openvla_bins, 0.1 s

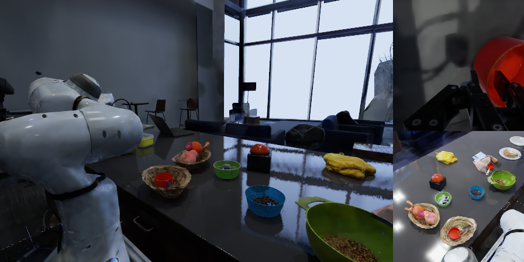R -539 90 1214, -9 89 45, -62 -40 68, 28. Camera 370, -2 -98 -21

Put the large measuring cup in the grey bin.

128 128 128 128 128 128 80
